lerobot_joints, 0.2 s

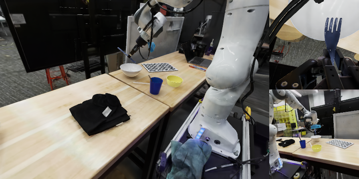R joints -16 12 -5 -122 55 150 -90, 633 -188 162, 53 22 -81, -39 92 -1, 17. Camera 25 583 470, 49 -70 -52, -79 -61 7
{"j1.pos": -16.0, "j2.pos": 12.1, "j3.pos": -4.6, "j4.pos": -121.6, "j5.pos": 55.1, "j6.pos": 150.2, "j7.pos": -89.8, "grip.pos": 19}

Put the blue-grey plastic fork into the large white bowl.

{"j1.pos": -15.5, "j2.pos": 12.7, "j3.pos": -4.6, "j4.pos": -120.9, "j5.pos": 54.8, "j6.pos": 150.6, "j7.pos": -88.0, "grip.pos": 0}
